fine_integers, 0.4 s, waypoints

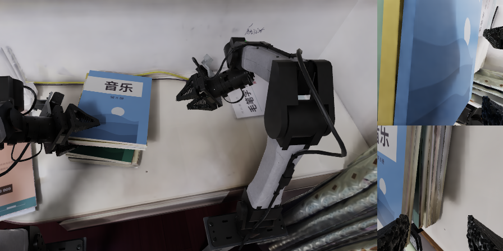R 342 -141 109, 6 77 -64, -7 -63 -77, 53. L 262 118 127, 19 -81 -56, 15 -54 83, 74. Camera -112 12 746, 50 -20 -85, -18 -98 12
34162,-14143,10944,-22566,1050,-319,5335,26227,11819,12728,21512,2721,1224,7418

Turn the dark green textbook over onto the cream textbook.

34158,-14131,10955,-22557,1038,-323,5424,25552,17719,11132,22936,3983,1327,7377
